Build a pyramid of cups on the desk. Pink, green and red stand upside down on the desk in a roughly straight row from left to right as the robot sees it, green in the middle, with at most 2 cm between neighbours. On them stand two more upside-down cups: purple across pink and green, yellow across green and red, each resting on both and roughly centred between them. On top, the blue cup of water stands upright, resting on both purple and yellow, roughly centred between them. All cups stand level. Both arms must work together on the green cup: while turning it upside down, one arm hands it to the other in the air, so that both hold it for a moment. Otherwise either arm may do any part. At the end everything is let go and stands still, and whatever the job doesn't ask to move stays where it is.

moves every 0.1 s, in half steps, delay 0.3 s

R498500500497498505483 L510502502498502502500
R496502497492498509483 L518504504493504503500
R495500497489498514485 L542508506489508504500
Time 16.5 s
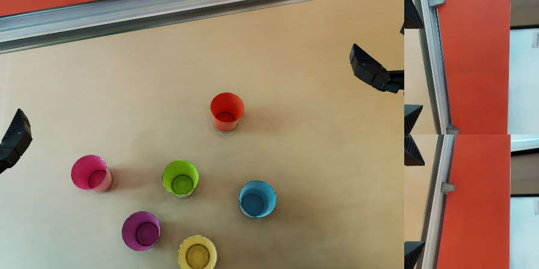C569 R576626350457528586589500545108e594653229 L413628317510526596600497491108e441657197

R491498494486496520493 L559508510489510506500
R491496494486494522500e504494542 L573510512489514506500e466490506
R491494496486494522500e506492544 L575512513486514507500e463488513
R498498498484496521500 L573514511486512507500
R495496497484496521500 L577512513487512506500
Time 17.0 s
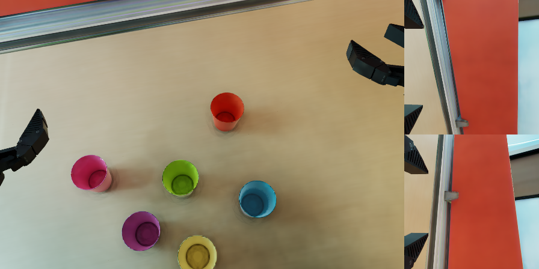C569 R573627349450531581587515548090e593653234 L422631318514534593599499485108e437655199

R493496496484496521500 L575514513487512506500
R503500496482498521500 L573510512488512508500
R502502492479498524500e563476502 L575512511488512508500
R500504490478496526500e551480502 L575512513486514507500
R500506492478496526500 L575514511485514505500e412444542
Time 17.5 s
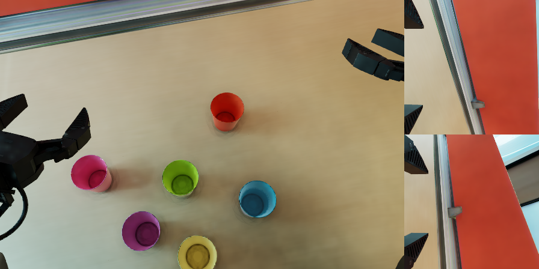C569 R569627347440531574579536549090e597650242 L440635321521546586597501476108e430653206

R501508496479496522500 L556514513484506507500e408434551
R493502496481494523500e531486498 L565514513482508509500e424434566
R493504496484494521500e544482482 L579516512480512508500e443436580
R491514492480494518500 L583518512478512508500e464444589
R490514490480496520500 L579520514480512508500e487454587
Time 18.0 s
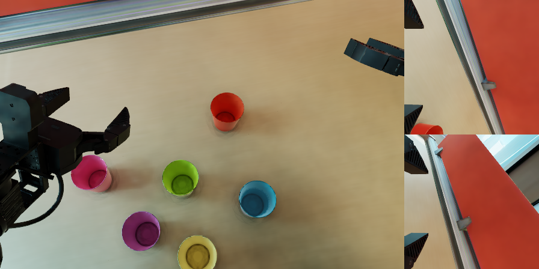C569 R568627345431529566567560544090e606647243 L457639324527555579594503465108e421646215

R489510492482496521500e544478474 L572522516484512509500
R489512492482494521500e551474471 L569522514486512507500
R490516490480492518500 L573520511487514506500e502462560
R489514492480494520500 L569522512486512507500e497452558
R489510492480494520500 L565524511486510509500
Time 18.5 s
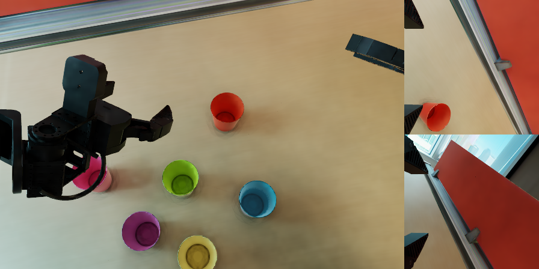C569 R565627344422524558551578536090e615642239 L475644326530568567590503456108e416636234

R489510492482494521500e526482491 L569524510484512507500
R489510494482494519500e526482491 L569524512485512505500e521458559
R490514490480494518500 L565526513486512507500e519452557
R489512492480494520500 L563528511491508506500
R491510494482496519500 L564526509493506503500
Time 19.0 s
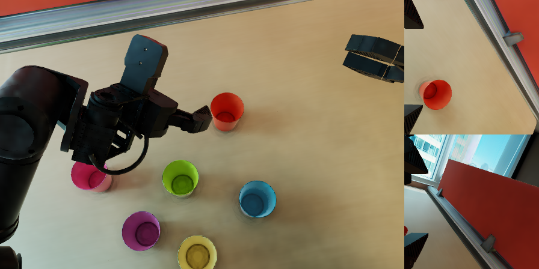C569 R562628341415517550533591526090e622638237 L494649329533577554584501446108e420628248

R495508497489498512500 L540520506e510480522
R495508497490498510500 L529518506e497476516
R495504495489496512500 L523518507
R495508497490496510500 L531520500
R496506497492498509500 L522514500
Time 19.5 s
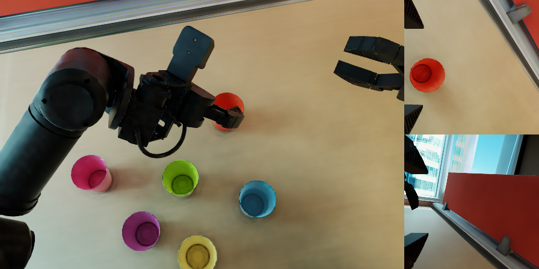C569 R560629340411510545518597514090e624636237 L507655331534581547582499442108e425621257

R496502497492498509500 L514514501e498486508
R498500500492498509500e510490502 L512514502e495484507
R498504500492498509500 L508514502
R498504498492496509500 L510514500
R498504498493498507500 L510510500
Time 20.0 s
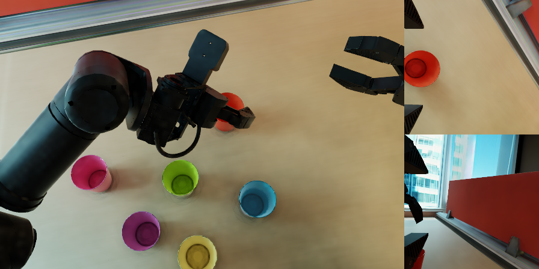C569 R559629339409505542509599507090e624636237 L513658332534582547581499442108e426620259

R500502500493498507500 L506512499
R500502500492498509500 L504514499
R500504500495498505500 L502510498e497492504
L502506498e497490504
hold
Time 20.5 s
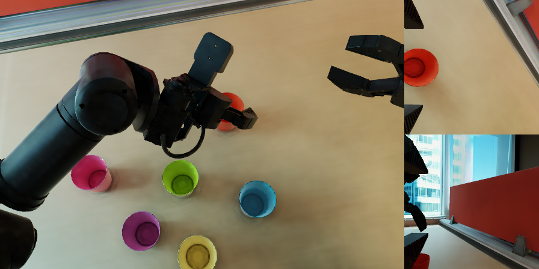C569 R558629339408501540501600501090e626634238 L514660333534581547581500442108e427620259

hold
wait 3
L502510502
L503520505
L507542507
L511558508
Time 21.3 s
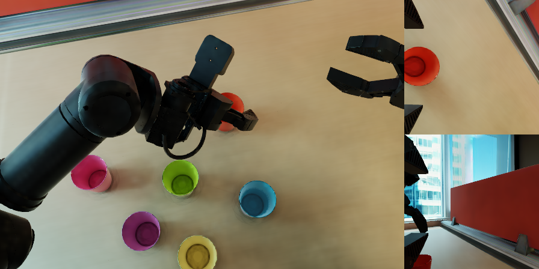C569 R558630339408500540500600500090e626634238 L515662333534582547581500442108e426619259

L511560506
L509554506
L507540504
L506532501
L506518501498500500460
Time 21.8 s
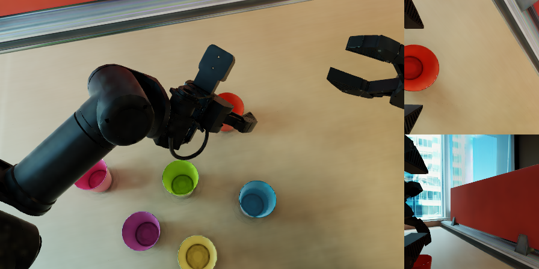C569 R558630339408500540500600500090e626634238 L516672336534581548581500442108e428622258

L504512501498500502460
L502506498500500500461
L502502498500500500477
R492500498 L500502498500500500489
R487502495 L500502498500500500489
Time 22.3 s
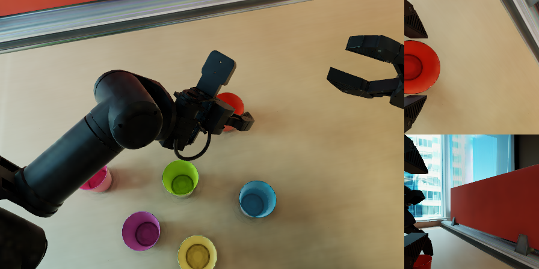C569 R558630339408500539500600500090e626634238 L517678337533582547581500442081e429624258

R473504493 L500492498500500500489
R464508489 L500484498
R458508486 L498462500498498491490
R458508487 L496442501497494485490
R460508488 L487434504497488475490
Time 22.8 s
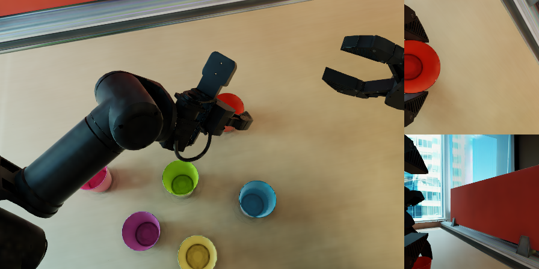C569 R555629338408500540500600500090e625635238 L517677336533582547581500442076e429624258

R460508488 L488434500494486466490
R460508488 L481440494493484464490e468528455
R458508486 L479440492493484464490e471530451
R458506486 L474442489493484462490
R460506488 L470444488493484462490
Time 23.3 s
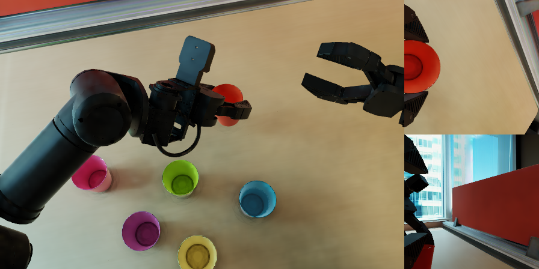C569 R545631336408500540500600500090e620640235 L515664335546576546584481449076e423624254

R460506488 L468448486493484464490
R460508488 L466452485493484464490
R458506487 L464458485493484464490
R458506487 L465464483493484464490
R458506487 L469470484493484464490
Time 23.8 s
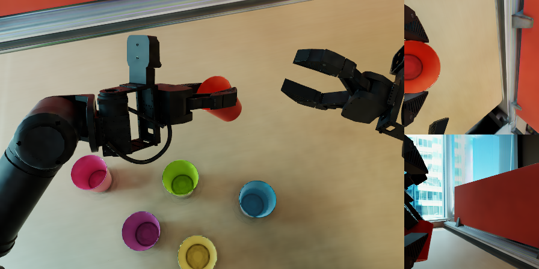C569 R535632333408500540500600500090e615644232 L509649332562561549578450462076e415630240

R460506488 L470476486491484464490
R460504488 L472480486491484464490
R460502488 L474482487493484464490
R460504488 L478486487493486464490e510530439
R460504488 L478488489491486464490e518530440
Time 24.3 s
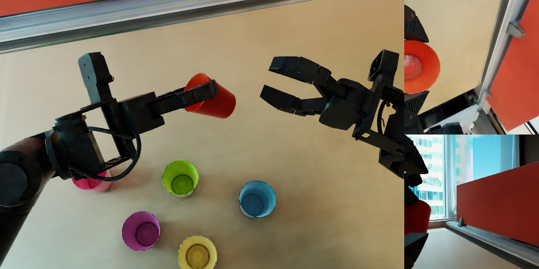C569 R525633331408500540500600500090e609647230 L502640328572542555561425477076e410635224

R459502490 L479488492491484464490
R459500490 L481490492493484464490
R457500489e491504496 L487492491491484464490
R458502487e495502495 L487496493491484464490
R460504486 L491494494493486464490
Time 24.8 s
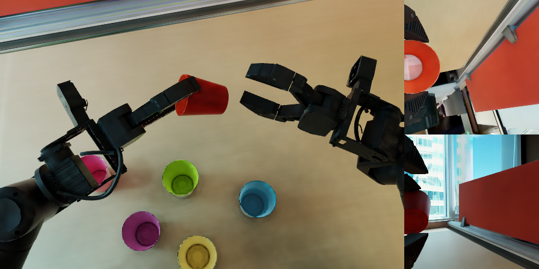C569 R515634328408500540500600500090e604650229 L496636326575522562536407489076e412641210

R465504489 L493498496492488468490
R475500493 L495498497494490476490
R479500494e506498501 L496498497496494487490
R482500496e512496502 L498498500498496491490
R483502493 L496496501500496492490
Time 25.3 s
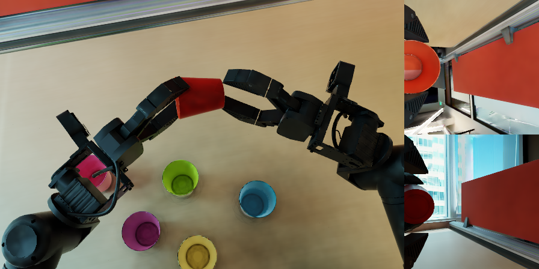C569 R506635326408500539500600500090e601651228 L494635325571504570508400498076e419647199

R485502495 L498498500500496492490
R487500495
R486498497
R490498498e511496504
R494498499500500500460e515494505
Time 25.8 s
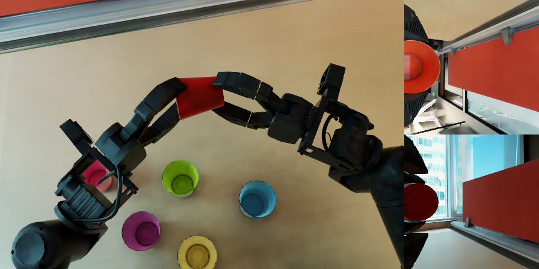C569 R502635325408500539500600499090e601651228 L494635325569500573500400500076e422649197

R496500497500500498460
R496498497500500500467
R498500500500500500486
R498502500500500498489
R498500500500500498489
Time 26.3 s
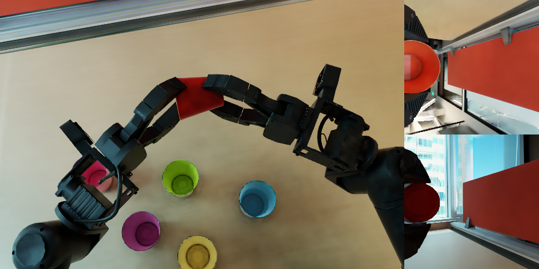C569 R500635325408500540500600499064e602651229 L493635325568500573500400500076e422649196

R500502500500500500489 L500500498500500500532
R500502498 L498500498500500500532
R506500501 L495500497500500500526
R511500504 L490502498500500502512
R522508513505498495490 L479504492500504508500
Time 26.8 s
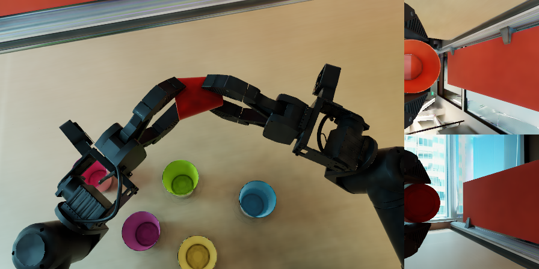C569 R500635325408500539500600500063e602650229 L493635324568500573500400500088e422648196

R533516521511494488490 L470504486503506515500
R533520531516490481490 L464506485505508525500
R526524536521486476490 L467508481506512532500
R519526538524486474490 L470508478507514534500
R513528537524486472490 L472510476507514534500
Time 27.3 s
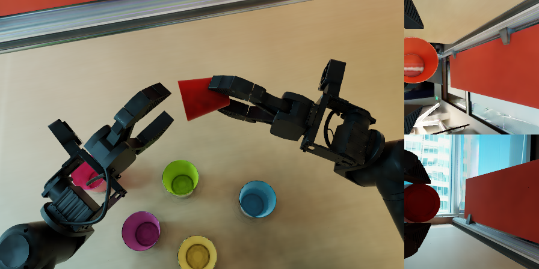C569 R504637326407504536506600504063e606648233 L489635322571504571507400498108e417645195

R507528534522484474490 L479514473507514534500
R505526536522484474490 L483512472509514535500
R505528536524484474490 L488514469509514535500
R504526533524484474490 L492516470507514534500
R502528533522484474490 L498518469507514534500
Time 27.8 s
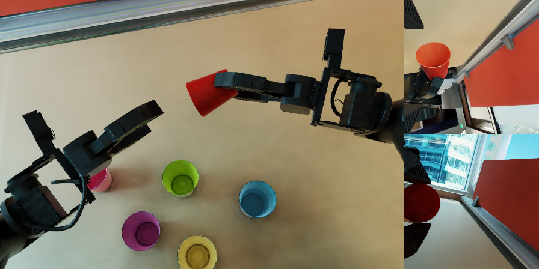C569 R507646334405521525527593525063e612641250 L483638315576521562535407490108e404634196

R500528533522484474490 L500518469507512534500
R498528532524484474490 L502520470507514534500
R498526530524484474490 L504520470507514534500
R497526526522484474490 L507522473507514534500e489484512
R497524524522484474490 L512524470507514534500e493490515
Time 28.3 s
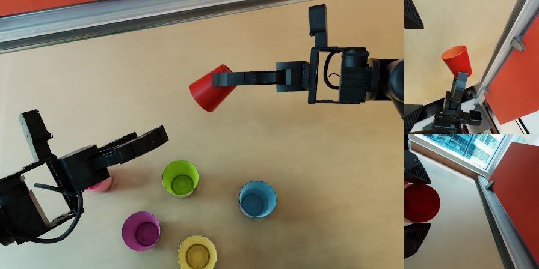C569 R508655342410539518543577548063e611634265 L483643307573540555559422478108e397625197

R496522520522482474490 L511522474509514535500
R496522518522482474490 L511522474507516534500
R497520516522484474490 L511524476507516534500
R497518514522484474490 L511524478507514534500
R496514509524482474490 L513526478507514534500
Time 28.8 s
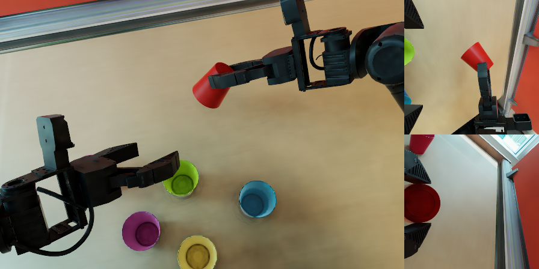C569 R508663348419557515550554568063e608627275 L485649300565558549576446464108e395621200

R496512507524482474490 L514526478508516532500
R497506504513490486490 L511514488506510520500
R498502502511490488490 L507514493505508517500
R500506502513490484490 L504520493504508521500
R498504502513490484490 L508520491504508519500
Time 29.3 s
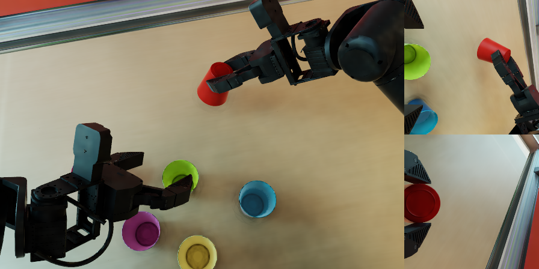C569 R507669351432571517549528582062e606621281 L487656294552572546583471452108e395621208

R498502502508494491490 L505510495504506511500
R498500502508494491490 L503510496504506511500
R498500500511492488490 L500512500503506515500
R496500497511490486490 L502514498502508519500
R496500499511490488490 L500514500503506517500
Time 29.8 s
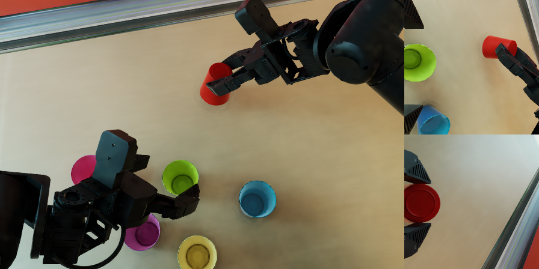C569 R508670352439577519546515587063e605618284 L488660292544577546583485446108e397623214

R496498499508492489490 L500512500503506515500
R498500500508492489490 L500510500504506513500
R498498500505496495490 L500506502503504507500
R496498497
hold
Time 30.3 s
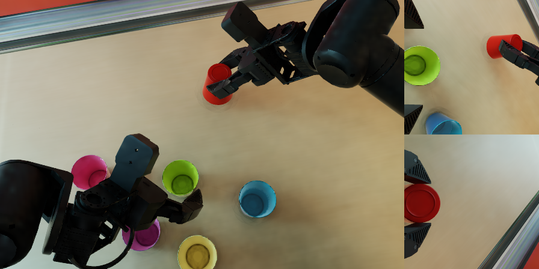C569 R508671352447582522541502591062e603616286 L489663292536581546581498441108e399624221

hold
hold
R498498512 L501516504
R495502524 L502530509
R497522526 L511552508
R498542520 L514566511
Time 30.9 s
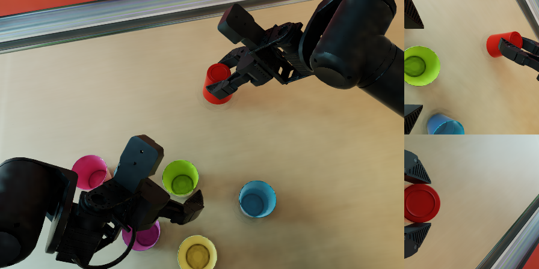C569 R507671352447582523540500592062e603615286 L489663292534582546580500440108e400625222

R500546508 L515560505
R500538500 L512544502e507508497
R500522498 L506524501498500500460e500498502
R500514498 L502514498498500502460
R500506500 L502504502500500500461
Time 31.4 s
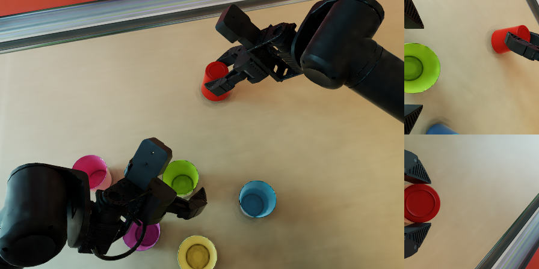C569 R507677357447582523540500592062e601616287 L491676296534582547580500440108e404630220

R500504498 L502502500500500500478
R500504498500500500515 L500500500500500500489
R502502498500500500515 L500500500500500500489
R502494498500500500512 L500492500500500500489
R502482500500500500505 L500484500
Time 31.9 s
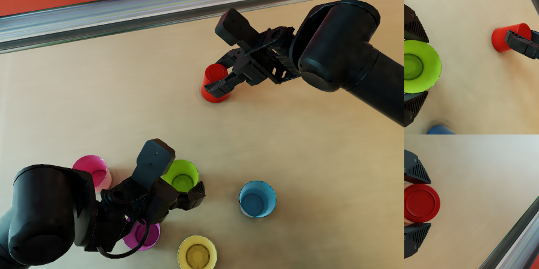C569 R507679357447582523540500592063e600617287 L491678296534582546580500440076e404630220

R500456498495502505500 L501462506500496492490
R502434500492506511500 L500444510499492485490
R504422499488512520514 L496436518497488475490
R507424495483516525514e515510487 L498434522494486466490
R513430486480518529511 L495438526493482466490
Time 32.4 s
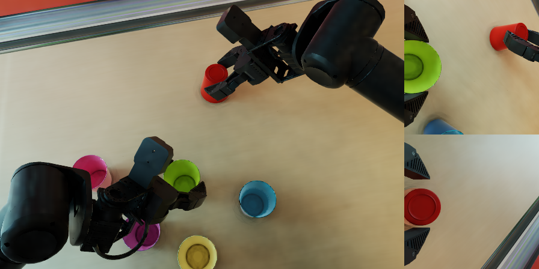C569 R507675355446582521541504591076e601616287 L492674295537581545581496441076e403629220

R510432480480518529505 L497442528493482466490
R513436474478516528500 L498444532493484464490
R516436473478516528500 L497446536493484464490
R516444469478518526500 L496450540493482466490
R513450464478518526500e536516464 L498454540493482466490
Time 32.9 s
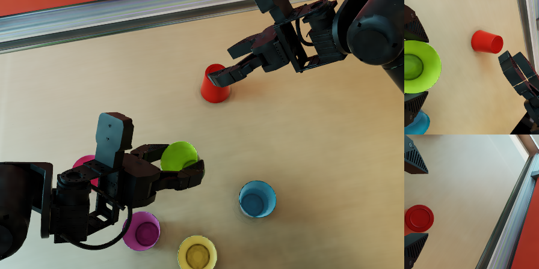C569 R508657351431571516549529582090e605618283 L493657300554570546582468453076e399626216

R510456461478516528500e547512458 L500460541493484464490
R519468465479518524500 L498464540491484464490
R510474459478518526500 L497470536491484464490
R504476458478516526500 L499474535493484464490
R500484459478516526500 L500480531491484464490
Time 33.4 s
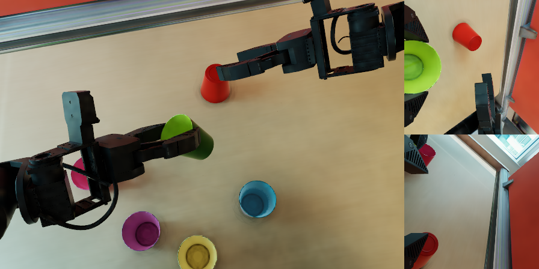C569 R511643341418555514549556567090e612623275 L493645310568554550573440467076e400628212

R495484462478518526500 L498482528491484462490
R489490463476516526500 L497484526491482464490
R484492466476516526500 L497488524491484464490
R483496474476516526500 L500488520491484464490
R480496476476516526500 L498492520491484464490
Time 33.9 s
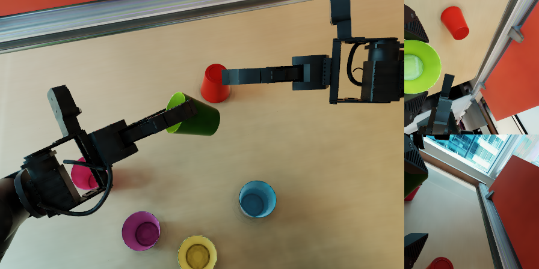C569 R510637332409537518541578547090e616632261 L493639318575534557552417481076e405635208

R479498482476516526500 L501492515491484462490
R481498484478516526500 L497496514491484464490
R489502492486510518500 L499500506494490478490
R489500492487508516500 L497500505494492480490
R490496498484512519500 L496494507495488475490
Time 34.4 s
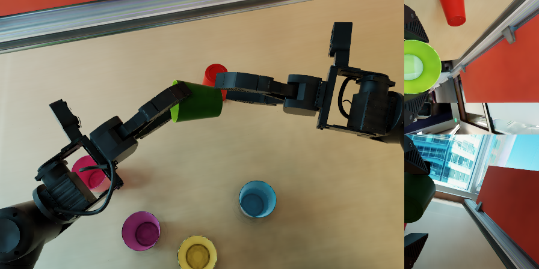C569 R505635326405519526526593524090e613642247 L494635323574513566524403493076e414643202

R489500494486510518500 L499498506494490476490e539524479
R491500494484512519500 L500500502495494483490
R490496498481514525500 L497498504496494487490
R489500496484512521500 L498500502498496491490
R491502496489508514500
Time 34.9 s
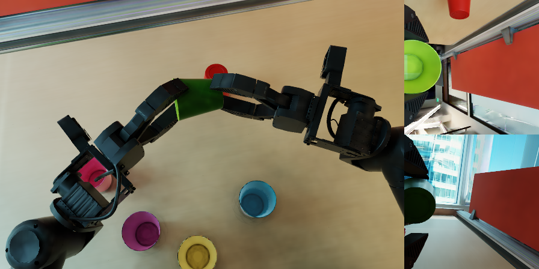C569 R502635325406508533512599510090e607648236 L494635324570503571505400499076e422648197

R495498497495504507460
R496498497498500502460e508496500
R498498498500500500467e514494503
R498500498500500500485
R498500498500500500489
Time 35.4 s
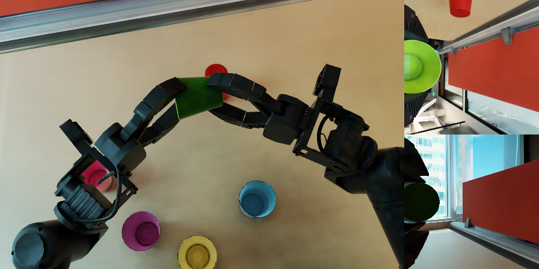C569 R500635325408500540500600500075e601651229 L494635324569500572500400500076e424650196

R500500498500500498489
R500500498500500498489
hold
hold
hold
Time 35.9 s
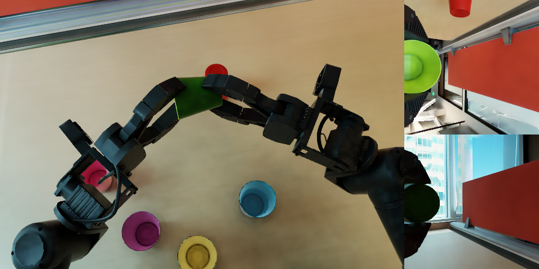C569 R500634325408500540500600500062e602650229 L493635324569500573500400500076e424650196

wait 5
L498500500500500500532
L498500500500500500532
R504500503 L490500498502500502526
R509498506 L483502495502500502511
R519500508505498497490 L464504487500500508500
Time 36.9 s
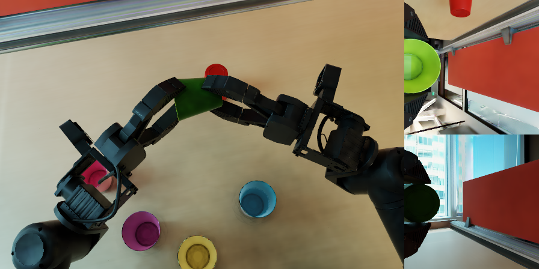C569 R500635324408501540501600500062e603650229 L493635324569500573500400500088e423649196

R526504511510494492490 L449508478499504514500
R529508516518490483490 L440508476501506525500
R527510520521486478490 L438512475502508531500
R522516521524486474490 L440514472504508533500
R516518520524486474490 L438516471503508535500
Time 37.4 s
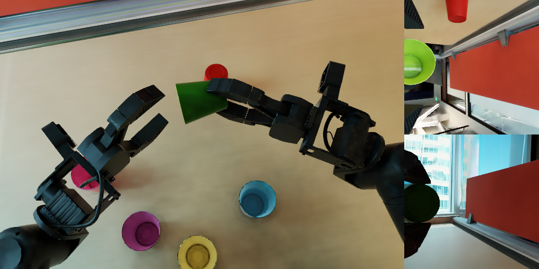C569 R503637324407504536506600504062e607648232 L486635321570505571507400499107e417644193

R507520514524486474490 L443518468501508535500
R505520515524484474490 L443518468503508535500
R502520513523484476490 L445522467503510535500
R501520515523484476490 L443524468501510535500
R496522511523484476490 L443526468502508533500e481462482
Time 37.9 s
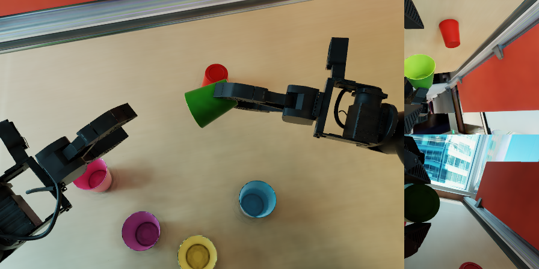C569 R507644327406521525528593526062e614642245 L471639314571524566536407495107e402630190

R495520513523484476490 L443528468502508533500e488472479
R494518509521484476490 L447528469502508533500
R494518509523484476490 L449526469503508535500
R492516509523484476490 L455528471503508535500
R493516507524484474490 L461528472502510533500
